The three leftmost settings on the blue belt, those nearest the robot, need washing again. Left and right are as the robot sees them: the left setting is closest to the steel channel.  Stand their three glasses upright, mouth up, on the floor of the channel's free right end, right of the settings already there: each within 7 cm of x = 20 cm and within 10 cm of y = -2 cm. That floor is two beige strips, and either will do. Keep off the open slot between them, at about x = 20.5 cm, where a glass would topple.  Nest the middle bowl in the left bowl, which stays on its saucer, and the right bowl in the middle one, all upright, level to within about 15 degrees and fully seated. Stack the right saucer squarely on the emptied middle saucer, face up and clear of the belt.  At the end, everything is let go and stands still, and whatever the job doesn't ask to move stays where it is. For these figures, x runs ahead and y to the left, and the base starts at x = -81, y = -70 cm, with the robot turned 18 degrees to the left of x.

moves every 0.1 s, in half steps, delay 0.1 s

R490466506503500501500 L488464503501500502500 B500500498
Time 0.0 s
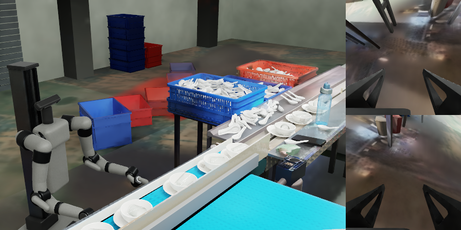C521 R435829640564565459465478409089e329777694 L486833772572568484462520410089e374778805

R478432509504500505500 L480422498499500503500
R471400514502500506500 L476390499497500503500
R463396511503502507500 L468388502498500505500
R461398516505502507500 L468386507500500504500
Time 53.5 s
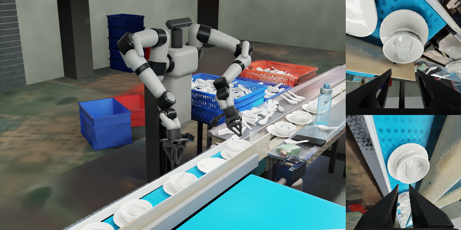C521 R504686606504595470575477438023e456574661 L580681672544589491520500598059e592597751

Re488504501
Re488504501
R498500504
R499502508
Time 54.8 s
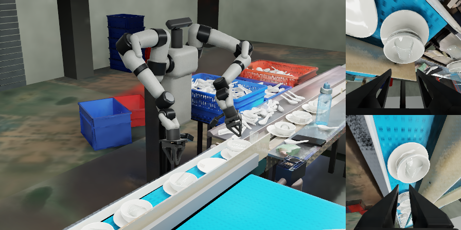C521 R503687606505595470574476438023e456576660 L581681671545589491521499598059e592599750

R492556499499504498500 L493558500498490501500
R495560496 L488566501500494503500
R498552497 L490558500
R499544496 L492546499
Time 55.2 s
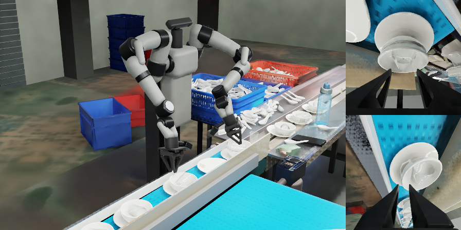C521 R501698606505595470573476436023e460580656 L581693672546588493516499599059e591605747

R502530496 L490532497
R504520495 L494522499
R504508495497502500477 L494512499500498503495
R504500492497502500477 L496504501500498503495
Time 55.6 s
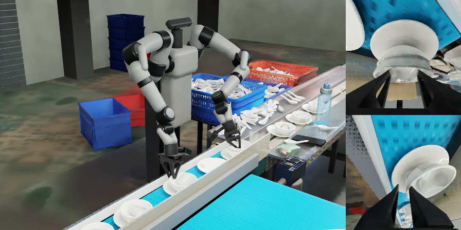C521 R501703607504595470573477436017e462583654 L581697672546589493516499599059e590608746

R505498494499500498489 L494500499498498501495
R502498496 L494500499498498501495
R502498496 L496500498498498501495
R502498496 L494500499500500503495
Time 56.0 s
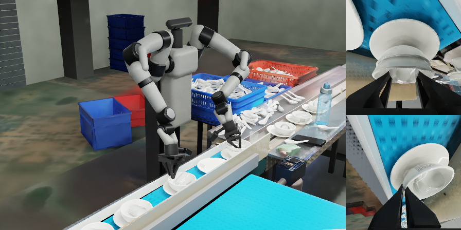C521 R501703606504595470573476435005e462583654 L581698672546589493515500599050e590609746

R502498496 L494500499501500502495
L498500501500498500495
L498498501500500500495
L500498500500500500495
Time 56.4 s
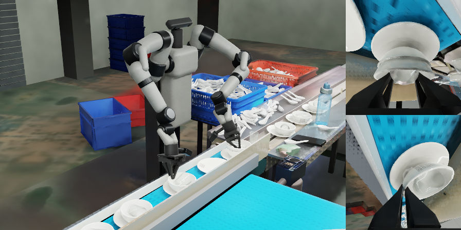C521 R501703606504595469572476435005e463584654 L580698671545589493515500599045e590609746

L501500502500500500495
L501498502500500500495
R500484500 L501488502500500500509
R499472498 L500478500
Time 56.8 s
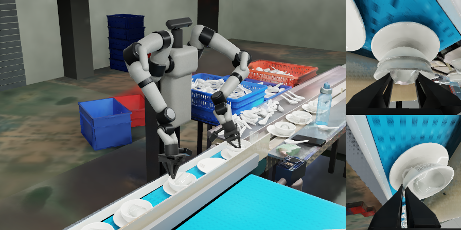C521 R501702606504595469573476436005e462583654 L580698671545589493515500599045e590609746

R502446499 L500462500
R502428499 L504448499
R503408498 L508430497
R503400498 L507424500
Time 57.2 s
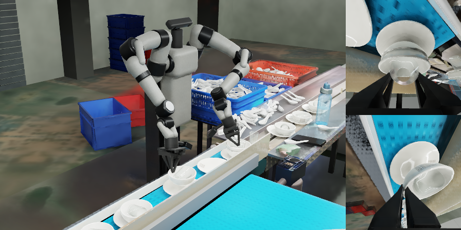C521 R502691606504595470573476436005e457578659 L579690672545589493515500599045e591604747

R503434498 L506448498
R500472497 L507478500e496474498
R498496504 L502496503e496486495
R499500506 L503498500
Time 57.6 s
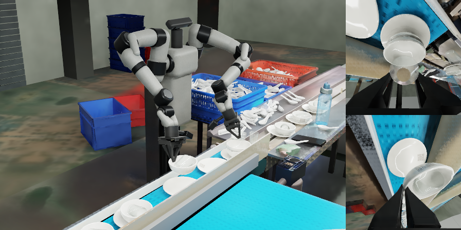C521 R502683605505595468572475436005e453574663 L579684672544589493515500599045e591599748

R499500506 L505494496
R499500506 L502494496
R501498504 L502496496
L502496499
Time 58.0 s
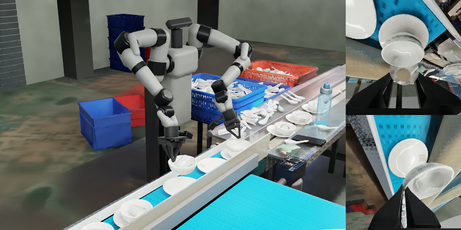C521 R502683605505595469573476436005e453574663 L579684672545589493515500599045e591599748

hold
hold
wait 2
R511498511500488500496 L514500515503490510500
R523498523500474500496 L526500528503482520500
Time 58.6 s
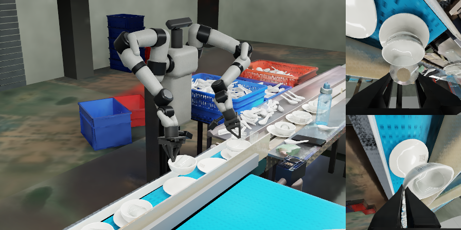C521 R502683606505595469575476438005e452574664 L580683672544590494514500599045e592599750

R534496532500464500496 L539500538504476528500
R537494532499462498496 L539508548503474530500
R544494531499460498496 L537506548502476532500
R547494532499460498496 L538506546500476530500
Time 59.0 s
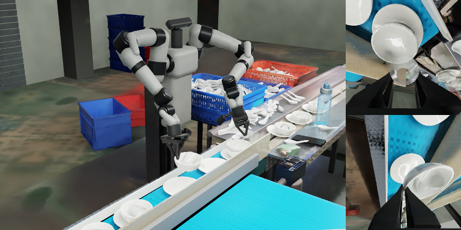C521 R507683613512596473588478459005e452573664 L588682679526596500497501600045e595599760

R550492529498460497496e498504497 L538506546500474530500
R553492533499458496496e498504494 L534506544499474531500
R546498533500462497496 L534504544496476531500
R536504533501462502496 L535504546495476529500
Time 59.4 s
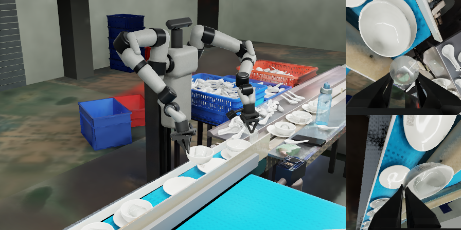C521 R517682619520595476596476486005e453573663 L596683687506600501480501598045e597601772

R548500533500460500496 L535506546495476529500
R556496533500460497496 L536508543495476529500
R558492526499460496496 L536508543492474529500
R558490523499460496496 L540510545491474527500
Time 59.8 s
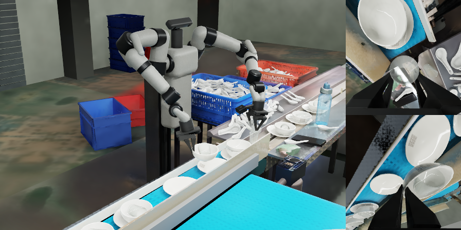C521 R526683628525596485596477513005e457574661 L602683694487599494464501593045e598602782

R562492525498460497496 L538512546491474527500
R562494528498460497496 L537514545489474529500
R563494530500460497496 L536514543488476527500
R563494532500460497496 L537516545487476525500
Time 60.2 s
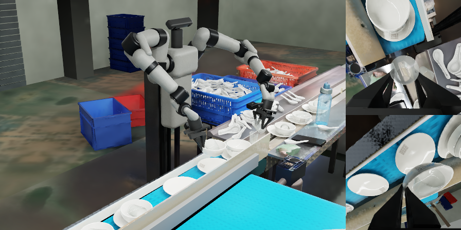C521 R536682634529595492589476540005e463574658 L610684702471594483449500586045e597604791

R564496534500460497496e539512478 L536518543484474525500
R564498537502458499496e541514478 L536518543484474525500
R562500538503460498496 L536518543484476525500
R559502540503462500496 L537516542483476523500
